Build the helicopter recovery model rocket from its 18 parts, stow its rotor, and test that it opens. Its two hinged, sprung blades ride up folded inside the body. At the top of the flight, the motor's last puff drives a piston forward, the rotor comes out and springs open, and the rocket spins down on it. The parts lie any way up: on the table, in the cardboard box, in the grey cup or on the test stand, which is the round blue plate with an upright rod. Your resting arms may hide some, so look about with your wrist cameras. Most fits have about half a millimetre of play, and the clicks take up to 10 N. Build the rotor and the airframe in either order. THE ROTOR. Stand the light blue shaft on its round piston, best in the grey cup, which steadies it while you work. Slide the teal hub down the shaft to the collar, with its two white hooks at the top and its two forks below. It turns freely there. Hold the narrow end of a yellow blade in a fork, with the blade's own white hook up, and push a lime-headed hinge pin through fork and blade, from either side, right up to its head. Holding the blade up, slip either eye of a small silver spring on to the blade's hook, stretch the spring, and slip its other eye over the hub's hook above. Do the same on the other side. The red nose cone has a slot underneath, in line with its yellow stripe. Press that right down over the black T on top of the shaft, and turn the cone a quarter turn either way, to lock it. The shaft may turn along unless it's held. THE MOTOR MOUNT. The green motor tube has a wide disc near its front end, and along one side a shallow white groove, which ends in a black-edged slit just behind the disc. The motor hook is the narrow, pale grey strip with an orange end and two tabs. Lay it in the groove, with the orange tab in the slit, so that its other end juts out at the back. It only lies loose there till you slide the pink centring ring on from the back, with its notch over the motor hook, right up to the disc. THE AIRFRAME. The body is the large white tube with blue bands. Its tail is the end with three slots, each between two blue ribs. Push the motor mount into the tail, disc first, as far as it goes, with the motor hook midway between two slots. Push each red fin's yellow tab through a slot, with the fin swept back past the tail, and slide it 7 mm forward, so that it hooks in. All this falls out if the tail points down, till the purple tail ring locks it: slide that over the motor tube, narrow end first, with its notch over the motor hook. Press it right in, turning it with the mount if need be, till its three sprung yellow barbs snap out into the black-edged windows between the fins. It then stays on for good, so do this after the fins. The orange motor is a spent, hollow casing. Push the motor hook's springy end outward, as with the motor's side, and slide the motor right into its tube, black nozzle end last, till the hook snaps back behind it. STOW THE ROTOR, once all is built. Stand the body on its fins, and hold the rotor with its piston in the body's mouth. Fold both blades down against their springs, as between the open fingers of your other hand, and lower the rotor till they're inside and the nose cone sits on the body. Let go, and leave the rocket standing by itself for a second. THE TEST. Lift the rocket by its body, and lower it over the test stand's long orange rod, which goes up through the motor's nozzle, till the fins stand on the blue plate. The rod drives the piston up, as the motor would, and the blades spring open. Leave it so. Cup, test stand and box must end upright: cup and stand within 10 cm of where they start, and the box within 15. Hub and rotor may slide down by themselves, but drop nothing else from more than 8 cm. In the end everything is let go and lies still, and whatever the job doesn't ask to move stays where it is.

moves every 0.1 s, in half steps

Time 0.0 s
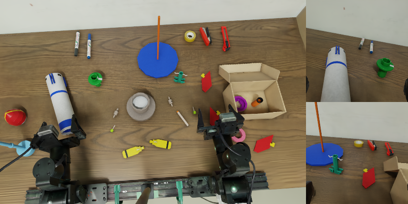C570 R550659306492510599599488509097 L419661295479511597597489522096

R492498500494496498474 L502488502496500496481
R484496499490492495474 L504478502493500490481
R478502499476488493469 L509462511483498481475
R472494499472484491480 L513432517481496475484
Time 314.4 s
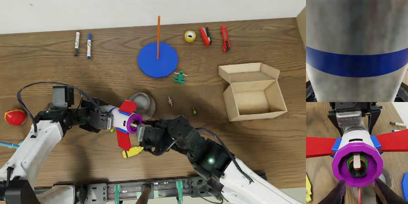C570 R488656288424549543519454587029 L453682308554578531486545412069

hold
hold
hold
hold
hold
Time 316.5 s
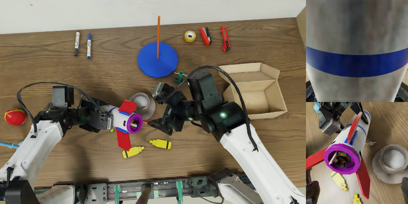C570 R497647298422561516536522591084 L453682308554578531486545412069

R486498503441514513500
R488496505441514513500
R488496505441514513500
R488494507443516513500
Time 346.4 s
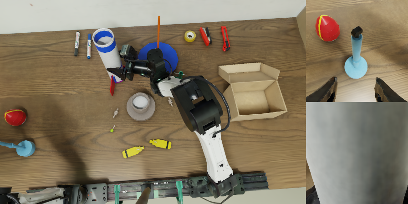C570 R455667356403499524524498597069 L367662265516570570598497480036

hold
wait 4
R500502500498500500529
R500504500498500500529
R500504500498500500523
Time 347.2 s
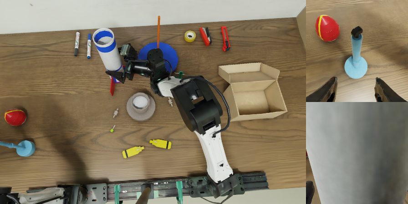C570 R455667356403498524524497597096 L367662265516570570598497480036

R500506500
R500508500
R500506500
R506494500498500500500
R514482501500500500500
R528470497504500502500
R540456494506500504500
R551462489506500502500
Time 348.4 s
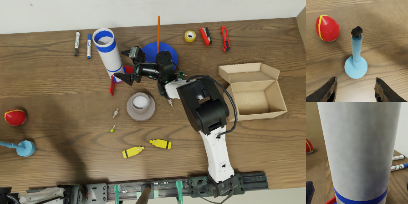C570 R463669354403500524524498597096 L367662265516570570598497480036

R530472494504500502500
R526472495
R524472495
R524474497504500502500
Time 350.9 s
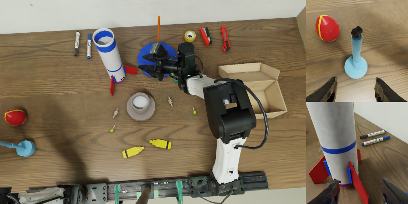C570 R487670357408520533533501594042 L367662265516570570598497480036

R571494492517500479500
R573496482513498479500
R567498477511498479500
R567496477513496481500
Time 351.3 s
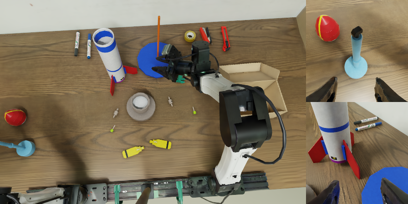C570 R500670355411531535536498593042 L367662265516570570598497480036

R567500473511494481500
R561504475509494482500
R563514489509492482500
R564526499507490484500
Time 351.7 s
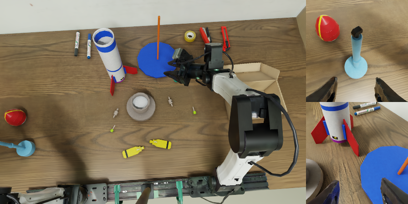C570 R512673350415541533536499593042 L367662265516570570598497480036

R565526515509490484500
R567524525513488489500
R567540520509486490500
R567550512505486490500
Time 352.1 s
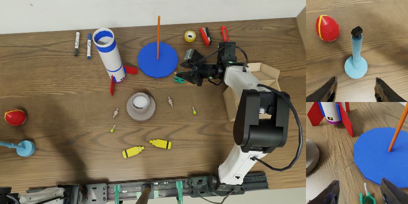C570 R525677351418547531535499594042 L367662265516570570598497480036

R568544510506486494500
R562534507508484496500
R556530507508486498500
R542526508510486501500
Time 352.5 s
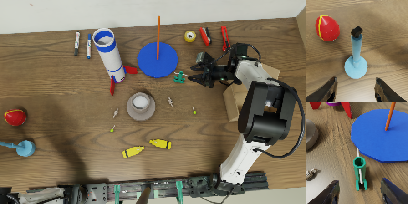C570 R536681350418551527532500595042 L367662265516570570598497480036

R532516508510488501500
R526510507510488503500
R524508507510490503500
R515510511510492505500
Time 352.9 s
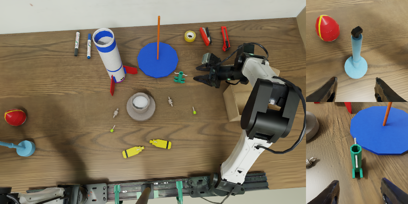C570 R541681349418551526529497596042 L367662265516570570598497480036

R500516508506492504500
R488520505502494506500
R484524501498494506500
R480526497496496506500
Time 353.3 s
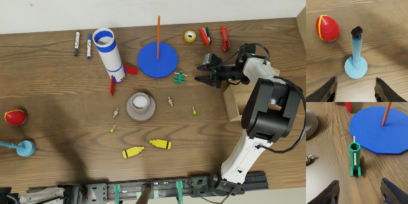C570 R542681350418550527528494596042 L367662265516570570598497480036

R478530497496496506500
R478530493492496506500
R478526491490496507500
R480524493492496508500
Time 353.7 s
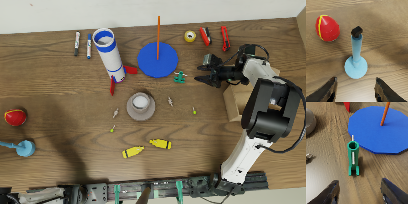C570 R542682350418550528528493596042 L367662265516570570598497480036

R480524493492496508500
R480524493492496508500
R480524493492496508500
R482522493492496506500
R488516495494498504500
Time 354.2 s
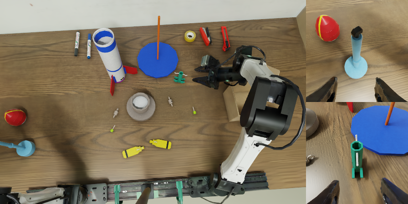C570 R540685349416549525527496596042 L367662265516570570598497480036

R494506498
hold
hold
hold
R497474510506500496500 L500508508500496500500
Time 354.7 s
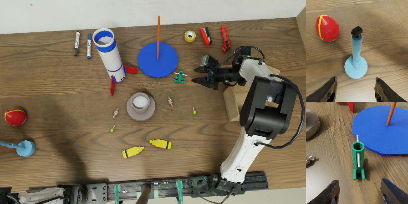C570 R539685349416548525527497596042 L367662265516570570598498480036

R495446522514500493500 L501514514500492502500
R497442524514500491500 L505512514500492498500
R485468521510500493500 L509516522500484494500
R475494521506500492500 L506526530502480496500
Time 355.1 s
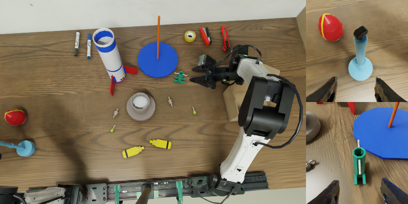C570 R537684350416549524526497597042 L367666268510571569598503482036

R465514514500500494500 L514530535502476492500
R474518503496502496500 L515520527503478486500
R482530501494504498500 L513518525503482484500
R488536503496504496500 L507520522503486488500
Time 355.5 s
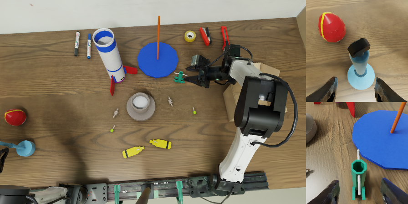C570 R531687352416548524525495597042 L368671272505571570599503490036

R486538503496504496500 L507520522503488490500
R486534501494502496500 L507516518501490490500
R488526503494502498500 L505512514501492490500
R490518505 L503510510500494492500
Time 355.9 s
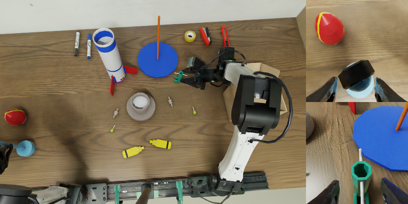C570 R528692352415548523525497597042 L369673275504571570600501492036

R490514505 L502510508500494492500
R488512505 L502510508500496494500
R490514505 L502512506500496494500
R492514504 L504508504500496494500
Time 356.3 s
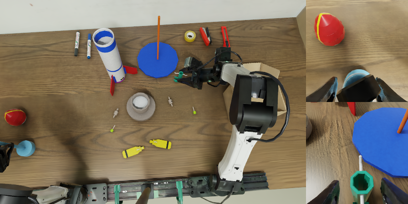C570 R525693352415548523525497597042 L369674276504571570600501493036

R494514504498502498500 L504506504502496494500
R498510504 L502504504502498494500
R500508502
R502506502
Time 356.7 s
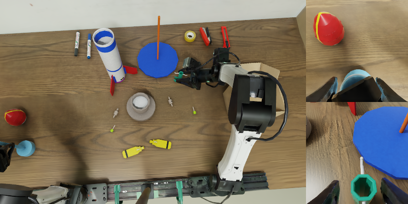C570 R524694352415547523525498597042 L369675277504571570600500494036

R504504502
R504504504
R504504504
R504504504
R504502502
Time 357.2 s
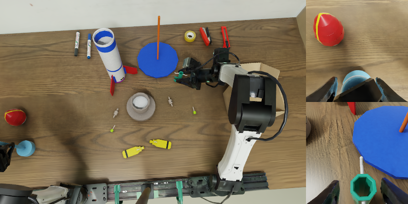C570 R524694353415548523525498597042 L369675277505570571600500494036

R502502502
R502500502500500498460 L500502500500500498464
R502500502500500498460 L500500500500500500464
R500500502500500500483 L498498500500500500488
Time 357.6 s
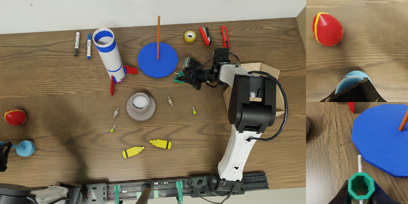C570 R524694353416549524526497597016 L369675277505570571600498494011

R500498502500500500485 L498498500500500500489
R500498500500500500485 L498498500500500502489
R500498502500500500485 L498498500500500502489
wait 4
R501460510508500498490 L492474502500500504490
R501422520514500499490 L486448503502500508490
R486418497522498497490 L503442524497506512490
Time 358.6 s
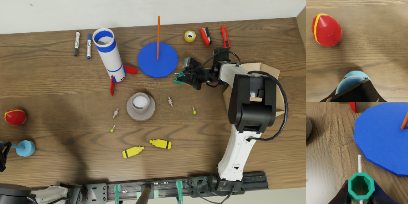C570 R524693352416549523526499597016 L369673277506570571600497494011

R473416473532496498490 L524444543493510514490
R461426444530494498490 L547452555489512511490
R460448428524494499490 L554466547488508507490
R464460426524494497490 L556480539486506505490
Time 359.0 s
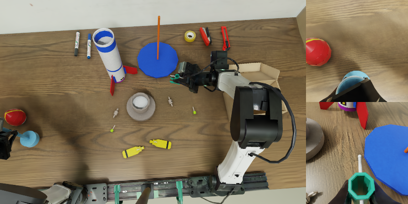C570 R518685344416547527522484596016 L378667287511573567599501483011

R468460426524494497490 L562490533486504503490
R477462445520496499490 L551498521486500501490
R479462443522496501490 L553498517488500503490
R477468433524496501490 L557494519488500505490
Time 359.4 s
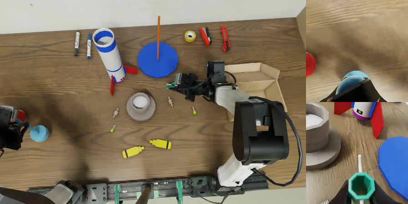C570 R514683334415545529518473594016 L389665293514577562597500477011

R472468416526496501490 L569488526490504507490
R481472441520498501490 L543490514492500508490
R489476449516498501490 L544492510494496508490
R491482451516500501490 L552492511493498510490
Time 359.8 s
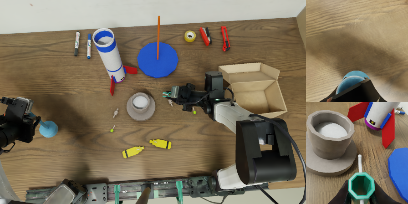C570 R511681324415541531516464592017 L400663298516579559596502472011

R487482441518498501490 L567484514495500512490
R490482457514498501490 L542488506497496510490
R498490470508500500490 L540490502500494508490
R499496478506500500490 L548490500500496508490
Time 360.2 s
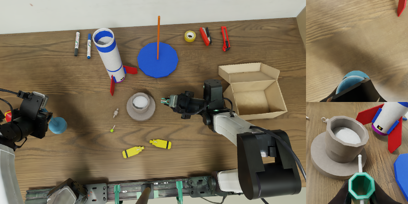C570 R509681318414540532515460590017 L411660300516580558594505467011

R497500476 L566484503502498508490
R497494482 L540486500504494508490
R499490488506500500490 L538486498504492506490
R500486492506502500490 L546486494506494506490
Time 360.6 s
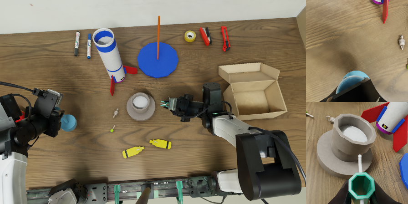C570 R509682316414541531514460591017 L422656301517579559593508463011

R500484494508502500490 L562478495508496504490
R500484494508500502490 L536484496508492504490
R500484494508500502490 L528476505508490502490
R500488496 L531468516510492503490
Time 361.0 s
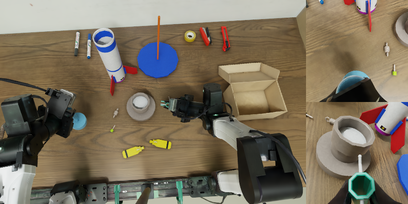C570 R509681315414540533515458590017 L433653301519577561591509460011

R500492496 L545452522516496501490
L531446524518494501490
L532444536516494499490
L540448548514496497490
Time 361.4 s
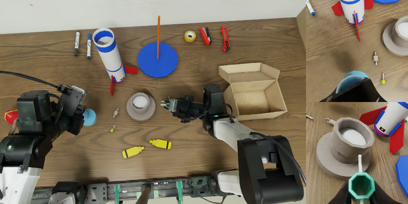C570 R509681315414539533515457589017 L442649304523575562590508457011

L551454557510498497490
L538464546508496496490
L540462544508496496490
L548458547510496497490
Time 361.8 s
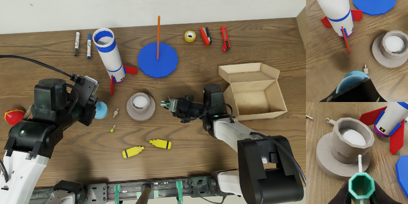C570 R509680315414539533515457589017 L452647310529574561588505453011

L559456553510500495490
L540464544510496497490
L542466540510496497490
L552464539510498495490
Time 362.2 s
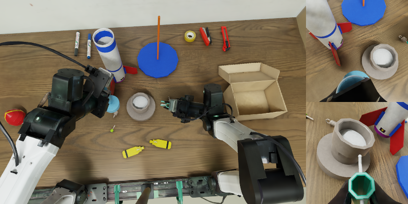C570 R509680315414539533515457589017 L462645315533573560586502449011

L566462543510500493490
L544468536508496494490
L546470532508496494490
L552468531510496495490
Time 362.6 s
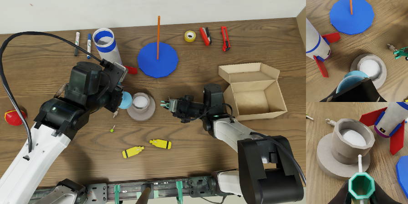C570 R509680315414539533515457589017 L473644318538572558584499446011

L560468533510498495490
L549470529510496495490
L529484524508494496490
L517492519508494498490
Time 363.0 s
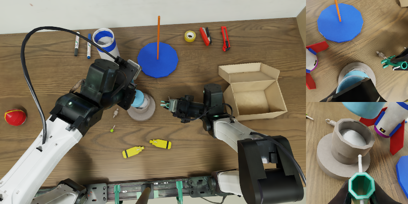C570 R509680315414539533515457589017 L482644320543571556582496443011

L511498517506492500490
L507504514506494502490
L503508512504494502490
L499510512504494502490
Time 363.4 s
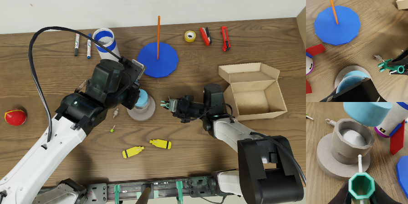C570 R509680315414539533515457589017 L485645320544570556582495442011

L499514510504494504490
R502502500 L496520508504494504490
R502504500498500500490 L492526508502492504490
R500504500 L490522507502492504490
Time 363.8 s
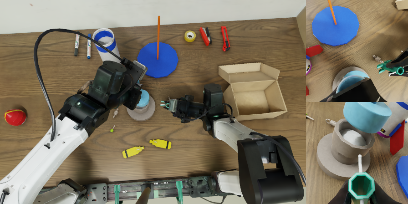C570 R509680315414539533515457589017 L486647320544570557582495442011

R500504500 L490516507502492504490
R500504500 L490510507504494506490
R500504500 L489510509504494506490
R500504500 L489508509504494506490
R500504500 L489508509504494506490
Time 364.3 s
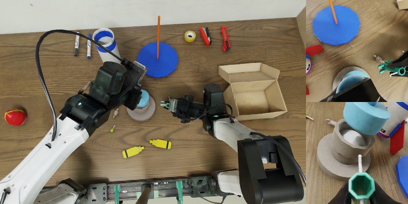C570 R509680315414539533515457589017 L486647320543570557582496443011

R500504500 L490508507502494504490
R500504500 L494506504
R500504500 L496502502
R500504500
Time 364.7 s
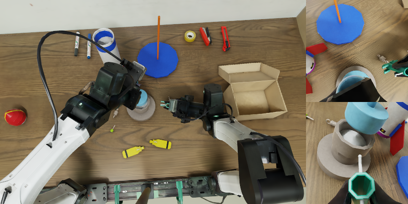C570 R509680315414538533515457589017 L485648321541570559583498445011

R500504500
hold
hold
hold
